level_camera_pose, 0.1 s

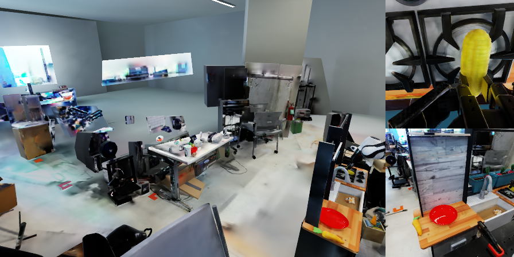R 1317 913 1531, -26 94 23, -69 -2 -72, 21. Camera 992, 0 33 94, 100 0 0
R829728633474594523431498428021

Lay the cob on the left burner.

R825732635474594522434500424000
